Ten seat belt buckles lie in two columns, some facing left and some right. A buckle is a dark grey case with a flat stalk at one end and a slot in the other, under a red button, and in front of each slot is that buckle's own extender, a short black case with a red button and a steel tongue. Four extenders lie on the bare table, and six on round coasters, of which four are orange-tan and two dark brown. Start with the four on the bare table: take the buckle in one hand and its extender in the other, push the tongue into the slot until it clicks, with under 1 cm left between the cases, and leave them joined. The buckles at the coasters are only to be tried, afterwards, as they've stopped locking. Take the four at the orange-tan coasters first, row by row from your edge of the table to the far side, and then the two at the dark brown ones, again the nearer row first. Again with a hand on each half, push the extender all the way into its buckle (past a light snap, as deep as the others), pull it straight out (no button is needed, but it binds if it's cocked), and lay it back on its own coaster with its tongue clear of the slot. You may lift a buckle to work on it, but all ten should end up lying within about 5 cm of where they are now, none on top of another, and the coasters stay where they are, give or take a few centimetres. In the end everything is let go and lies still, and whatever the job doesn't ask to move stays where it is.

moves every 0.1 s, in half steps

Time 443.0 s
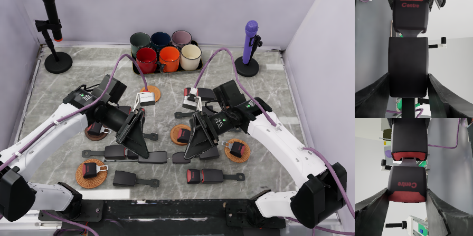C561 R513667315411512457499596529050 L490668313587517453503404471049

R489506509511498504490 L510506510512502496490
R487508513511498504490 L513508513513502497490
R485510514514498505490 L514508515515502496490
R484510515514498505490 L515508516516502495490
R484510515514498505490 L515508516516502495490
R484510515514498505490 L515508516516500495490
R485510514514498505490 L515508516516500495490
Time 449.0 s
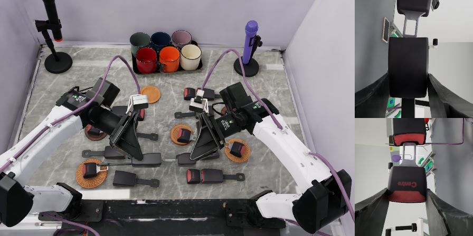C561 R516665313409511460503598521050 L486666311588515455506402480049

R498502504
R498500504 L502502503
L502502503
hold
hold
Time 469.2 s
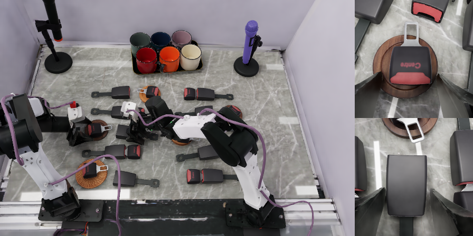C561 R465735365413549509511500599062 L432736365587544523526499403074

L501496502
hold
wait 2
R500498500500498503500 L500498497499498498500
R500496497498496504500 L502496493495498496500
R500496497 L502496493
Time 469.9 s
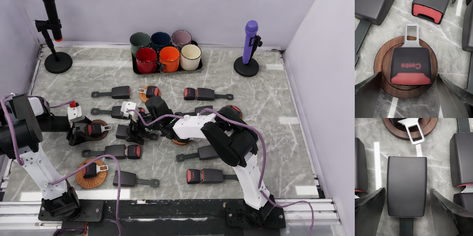C561 R465735365413548508510500600062 L432735365587544523526498403074

R499498496 L504496495
R499500496 L502498496
hold
hold
hold
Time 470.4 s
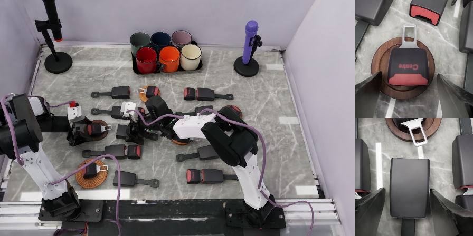C561 R464735364412547507508501600062 L432735365587543522526497404074

hold
hold
R503502500500500500460 L500498500500500500460
R503502500500500500460 L500498500500500500460
R503502500499500498460 L500500500500500500460
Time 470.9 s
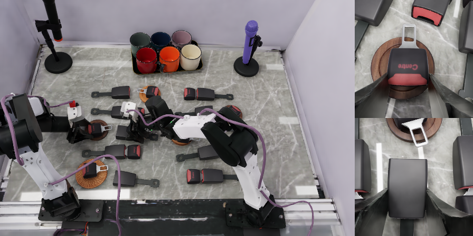C561 R464734364412547507508501600049 L432735365587543522526497404051

R503502500499500498460 L500500500500500500460
R503502500499500498460 L500500500500500500460
R503502500500500500460 L500500500500500500460
R496472505502500503490 L500488500
R492444509506500505490 L500474503
R488420514508500507490 L500466503
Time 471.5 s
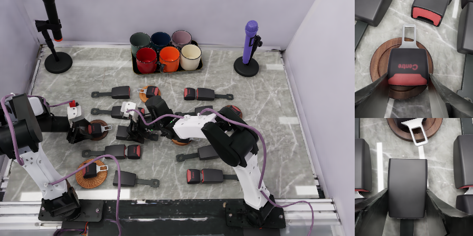C561 R465734363412548506508501600049 L432734365588543522526495404051

R502396506501500504490 L511428504496498498490
R513376500494498502490 L521396501491498495490
R533386484482496499490 L538386493483498491490
R549406472474494495490 L555392486475498487490
R552438462469494493490 L560416474467496483490
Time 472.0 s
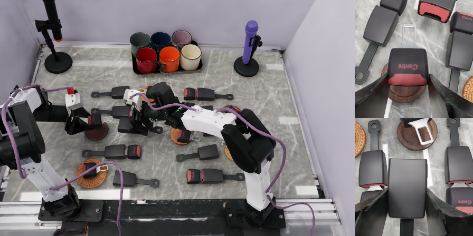C561 R470716363412548503507507599049 L436718365588542520526491404051

R560460451461494489490 L564428465460496481490
R564466443456494489490 L564428468460494481490
R557468446460494491490 L556436474467496483490
R559460442459494493490 L556434472467496483490
R561456438458494495490 L557434469465496484490
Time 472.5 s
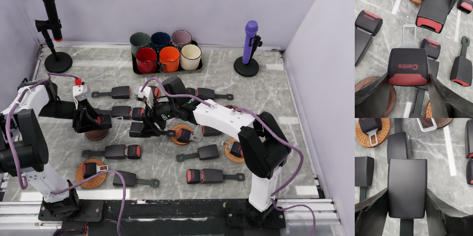C561 R481711356415552492508528596049 L447708360592538512525468409051

R553462441462494497490 L551442471469496486490
R557458436460494498490 L556440467466498486490
R560458431456496499490 L556438464463498485490
R553468434458496497490 L547448469467498487490
R558462428453496498490 L553442461465500487490
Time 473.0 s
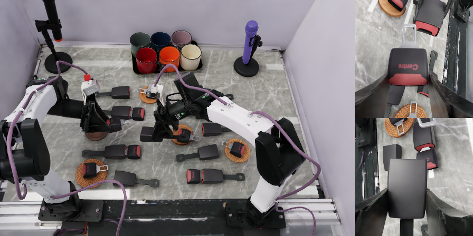C561 R491702348415550482508545589049 L457700353594534504522448418051

R561456422449496499490 L556436454462502487490
R568448412442498500490 L566430444458504485490
R572438407437498501490 L566424439453506485490
R568434405437498503490 L564424435452506487490
R562432404435498505490 L561424432449508486490
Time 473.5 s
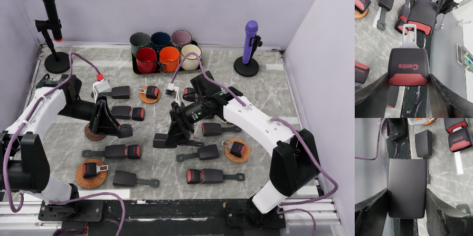C561 R502692338414543472509566575049 L468689342596527491515427433051

R559434404432500504490 L559424429450510488490
R556430406431502505490 L556424429450512488490
R551428410432502507490 L552426430451514490490
R548424415432502510490 L549426429453516491490
R538424422433500511490 L547430433454520493490
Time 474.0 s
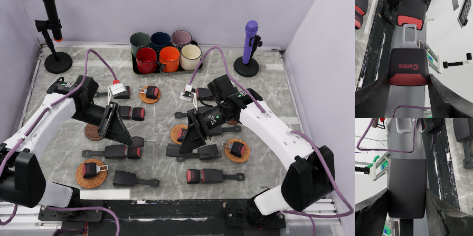C561 R512680325412531465508584553049 L478678328595519475506410456051

R532424427433500511490 L547430436457522493490
R524424433434500513490 L544432443459524496490
R521422438436500512490 L541434445460524498490
R516432449443500511490 L533442457469520496490
R513442462449498509490 L526454468475516497490
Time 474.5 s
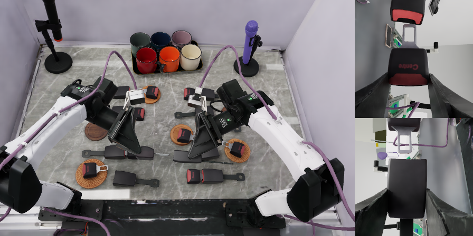C561 R516669316410517460503595532049 L486668316589511457503402481051

R509462475459498506490 L515468483486510495490
R505474484468498504490 L508476494495504494490
R499480493476500506490 L506482501502502493490
R499482498481500505490 L504488502504502492490
R499484498482500506490 L504490502507502492490
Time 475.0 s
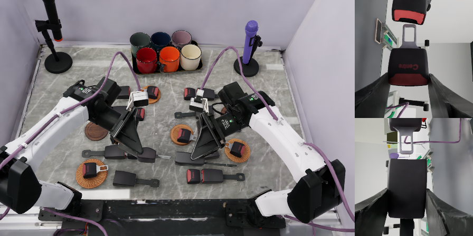C561 R517666314410513458503597523049 L487666314588509454504401488051

R500486497484500505490 L504490502508502491490
R499488498485500504490 L504490502507502492490
R499494498487500503490 L503494500505502494490
R499498498490500500490 L503496500505502494490
R500500500494500499490
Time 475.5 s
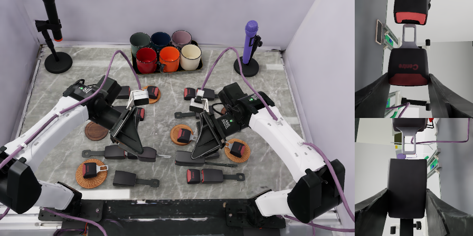C561 R517665313410508458502599516049 L487665314588508454502401486051

hold
hold
hold
hold
hold
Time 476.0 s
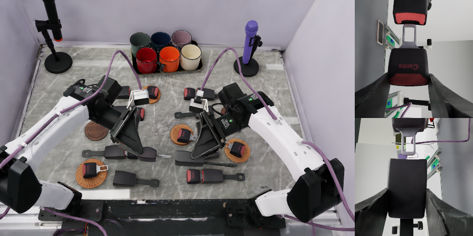C561 R517665313410508458502599515049 L487665315588508454501401484051

L500496500
L500494500
L500494500
L499494498
L499496498
